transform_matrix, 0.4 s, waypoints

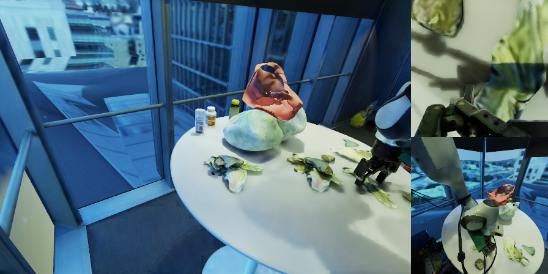R 448 -203 4, 0 0 -100, 30 95 0, 88. Camera 312 557 444, 73 -48 -48, -53 -85 5
matrix: -0.953 0.304 -0.002 0.448 0.304 0.953 0.000 -0.203 0.002 0.000 -1.000 0.004; gripper: 0.088

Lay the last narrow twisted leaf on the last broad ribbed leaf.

matrix: -0.953 0.304 -0.002 0.452 0.304 0.953 0.000 -0.206 0.002 -0.001 -1.000 0.002
